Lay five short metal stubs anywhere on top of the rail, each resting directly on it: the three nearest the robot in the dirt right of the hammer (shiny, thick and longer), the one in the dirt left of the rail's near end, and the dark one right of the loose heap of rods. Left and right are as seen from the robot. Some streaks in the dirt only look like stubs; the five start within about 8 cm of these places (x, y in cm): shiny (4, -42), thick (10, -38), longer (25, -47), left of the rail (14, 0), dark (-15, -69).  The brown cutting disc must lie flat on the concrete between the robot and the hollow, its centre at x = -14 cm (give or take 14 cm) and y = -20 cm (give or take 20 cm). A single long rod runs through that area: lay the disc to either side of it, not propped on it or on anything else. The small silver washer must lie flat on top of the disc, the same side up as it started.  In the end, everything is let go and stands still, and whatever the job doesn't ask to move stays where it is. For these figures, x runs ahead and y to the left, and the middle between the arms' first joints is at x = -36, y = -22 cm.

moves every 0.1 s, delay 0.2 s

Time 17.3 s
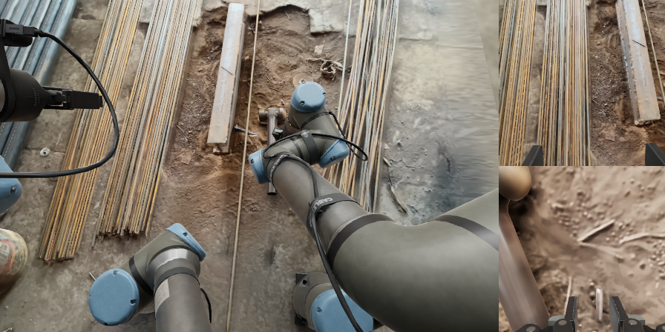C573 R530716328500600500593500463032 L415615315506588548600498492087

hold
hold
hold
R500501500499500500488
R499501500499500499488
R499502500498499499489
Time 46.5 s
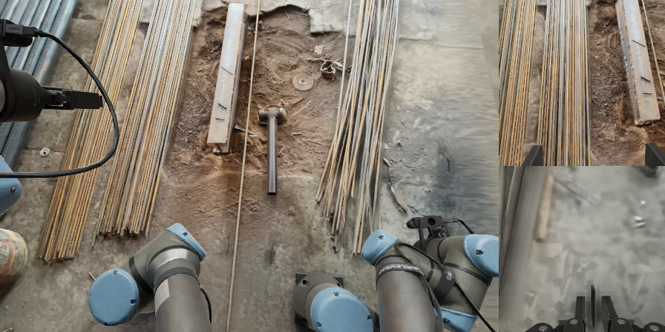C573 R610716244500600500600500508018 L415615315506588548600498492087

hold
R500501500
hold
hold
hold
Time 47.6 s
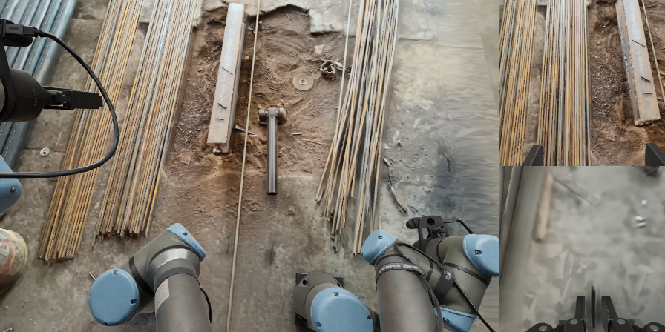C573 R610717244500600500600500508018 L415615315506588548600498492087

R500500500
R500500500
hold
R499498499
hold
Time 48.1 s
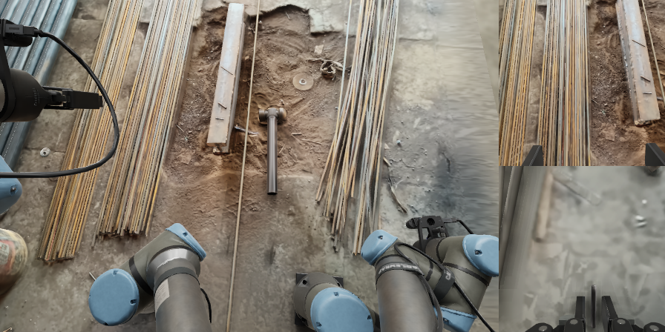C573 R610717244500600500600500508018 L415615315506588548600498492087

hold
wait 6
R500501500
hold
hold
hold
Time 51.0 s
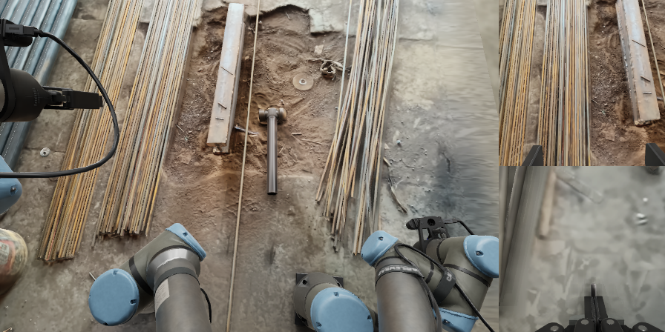C573 R610715243500600500600500508004 L415615315506588548600498492087

R482464514500480500497
R474462519501477499497
R472466520500477499497
R471470521501477500497
R470470521500477500497
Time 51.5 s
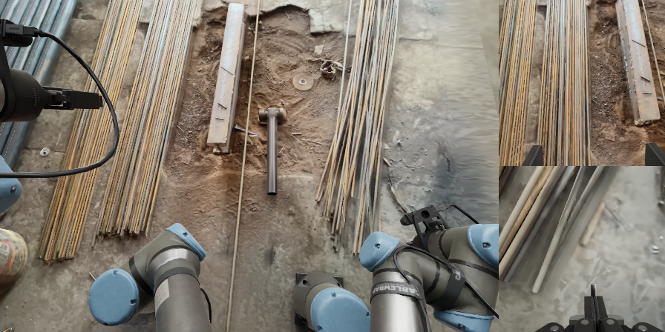C573 R602702248500600500593500535004 L415615315506588548600498492087

R481481514500485500497
R492491507500493500497
hold
hold
hold
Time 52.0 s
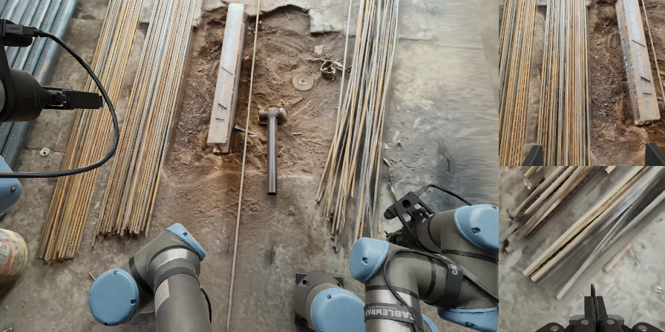C573 R593693254500600499582501557004 L415615315506588548600498492087

hold
R499497506501499500497
R495493521500495500497
R487487545500490500497
R476482570500485500497
R461479589500481500497
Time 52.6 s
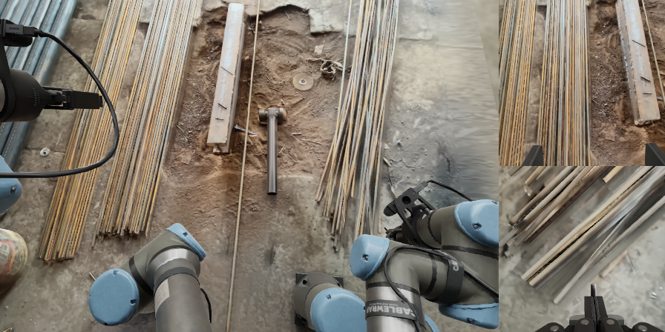C573 R592691259500600500580500560004 L415615315506588548600498492087

R441480603500477500497
R419485610500474500497
R395492611500472500497
R426498569500482500497
R413503561500481500497
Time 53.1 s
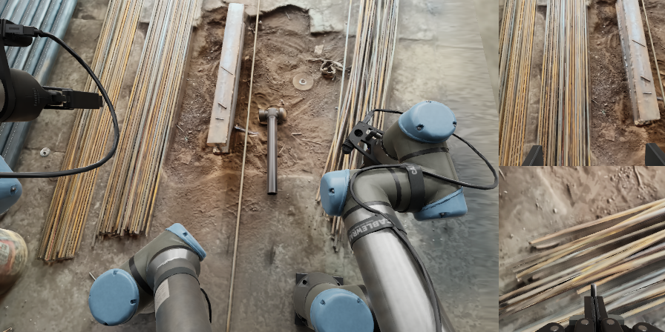C573 R568683302500600500556500583004 L415615315506588548600498492087

R392509558500479500497
R402508552500482500497
R400513536500484500497
R389518526500483500497
R400516523500484500497
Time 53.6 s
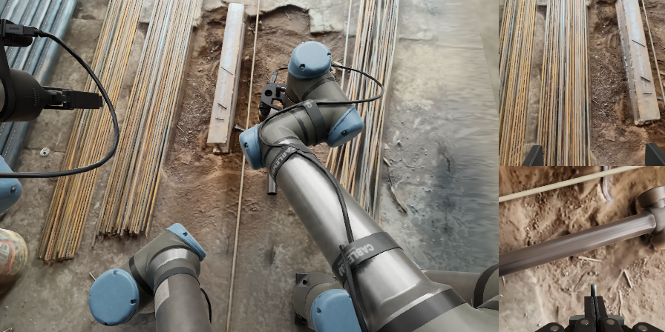C573 R525685330500600500528500596004 L415615315506588548600498492087

R412518510500486499497
R417518503500487500497
R401522501500485500497
R440515497500491500497
R473507498500496500497
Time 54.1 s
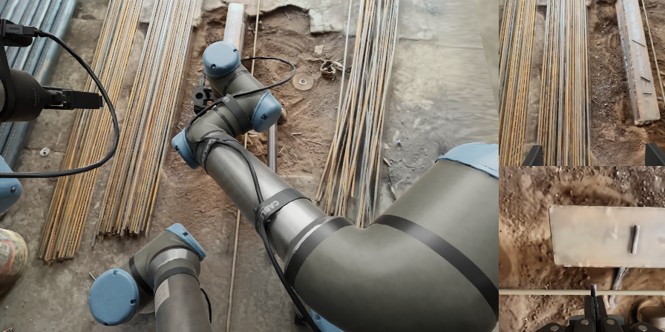C573 R480694337500600500504500600004 L415615315506588548600498492087

R494501499
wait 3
R500501500
R500502500
R500503500
R501503500
R501504499
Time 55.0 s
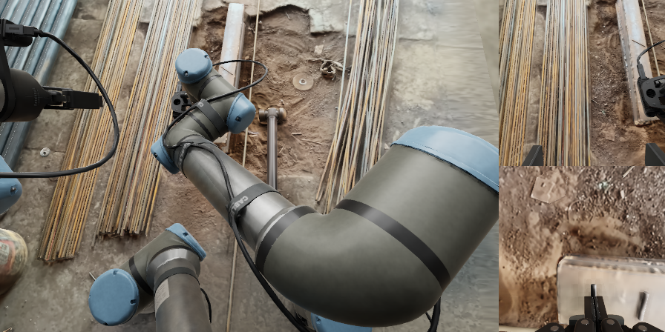C573 R469696336500600500498500600004 L415615315506588548600498492087

R501504499
R501505499
R501504499
R501504499
R501504499
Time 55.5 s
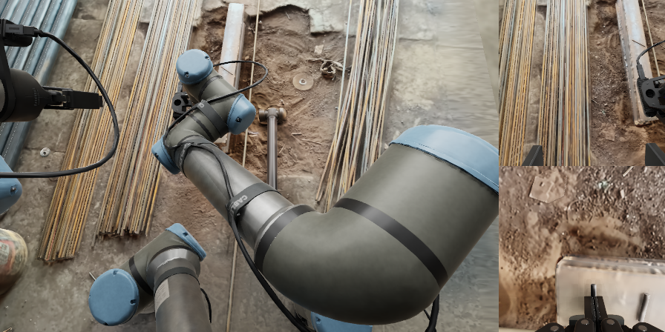C573 R469697336500600500498500600004 L415615315506588548600498492087

R500505499
R500504499
R500503499
R501502499
R501502499
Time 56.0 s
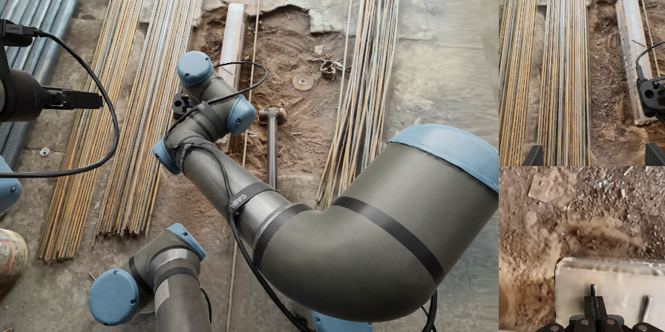C573 R469698336500600500498500600004 L415615315506588548600498492087

hold
hold
hold
R500500500500500500540
R500500500500500500540
R500500500500500500540
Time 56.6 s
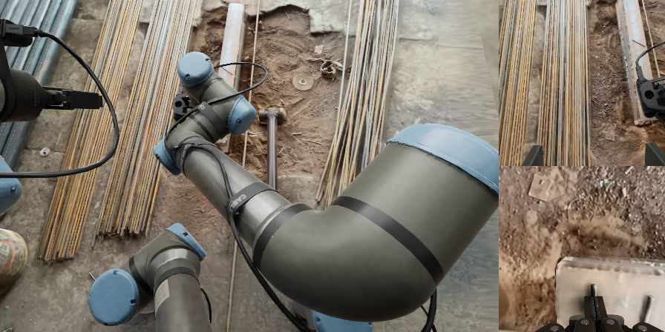C573 R469699336500600500498500600004 L415615315506588548600498492087

R500500500500500500540
R500496500500500500540
R500492500500500500540
R502479502500509500534
R503468504500517500522
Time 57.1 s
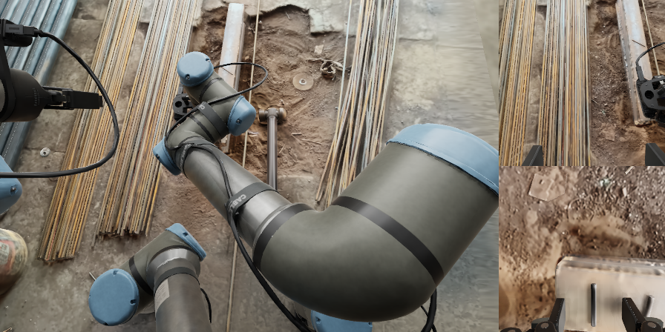C573 R469699336500600500498500600060 L415615315506588548600498492087

R502474504500515500510
R501488502500506500500
R500498501
R500498501
R500498501
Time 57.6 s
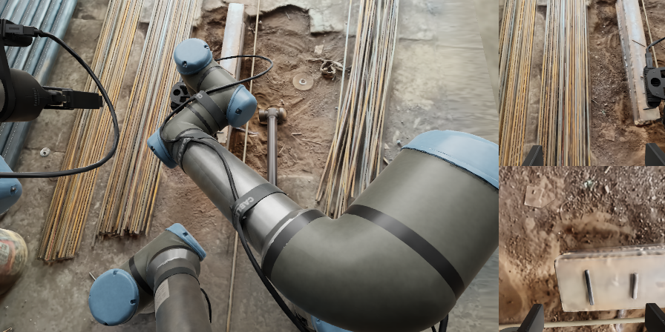C573 R470691336500600499513501599088 L415615315506588548600498492087

R500498501
hold
R505502512501502500500
R522510541501507500500
R550524581500513500500
R584539612500519500500
R564530578500514500500
R583537578500515500500
R607546580500517500500
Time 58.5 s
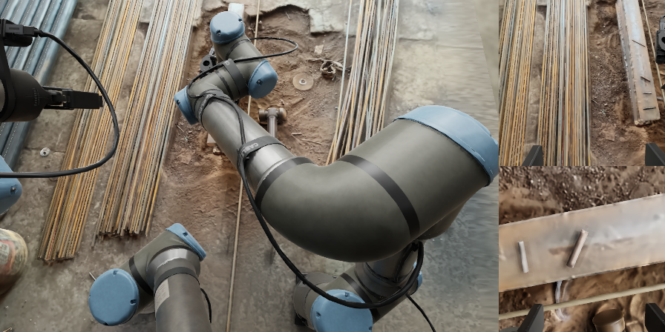C573 R489699365500600500529500596088 L415615315506588548600498492087

R597541571500515500500
R594540552500513500500
R589538540499512500500
R593539539499512500500
R542520515499506500500
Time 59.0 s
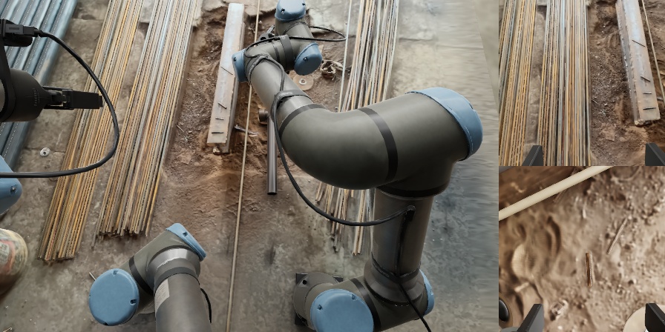C573 R529716394500600500549500587088 L415615315506588548600498492087

R510506503
hold
hold
R499502499
hold
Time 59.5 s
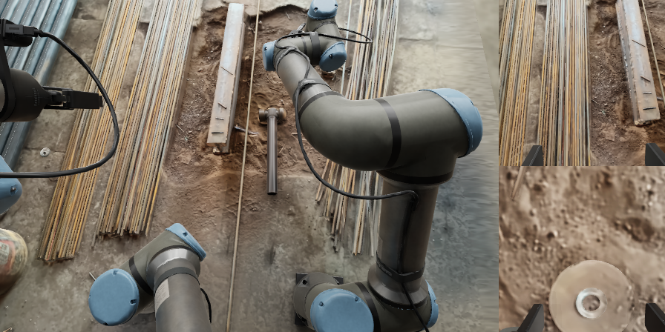C573 R546723401500600500556500583088 L415615315506588548600498492087

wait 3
R500502500499500499500
R499503500498500497500
R499503501498500496500
R499501501498500497500
R500502501498500497500
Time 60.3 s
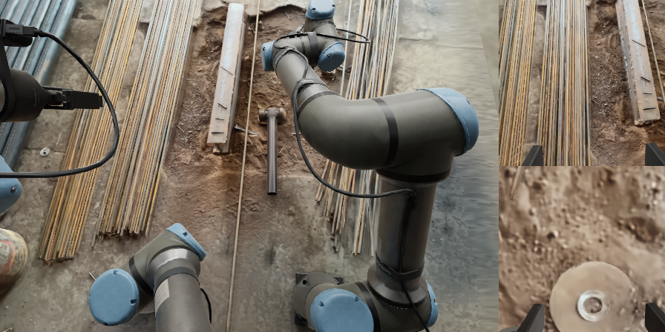C573 R546724401502600498556501583088 L415615315506588548600498492087

R500502501498500497500
R500502501498500497500
R500501500498500498500
R500501500498500498500
R500502500
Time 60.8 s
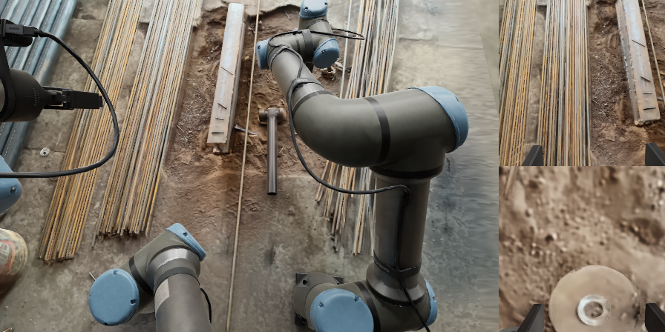C573 R546725401507600494556501583088 L415615315506588548600498492087

R500502501
R500502501
R500502501
R500502501
hold
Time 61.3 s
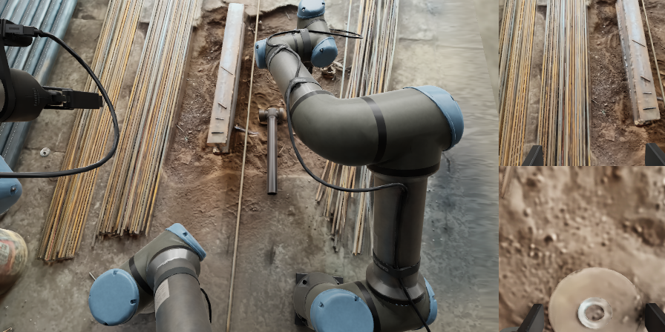C573 R546726401508599493556501583088 L415615315506588548600498492087

hold
hold
hold
R500500500501500500460
R500500500501500500460
R500500500500500500460
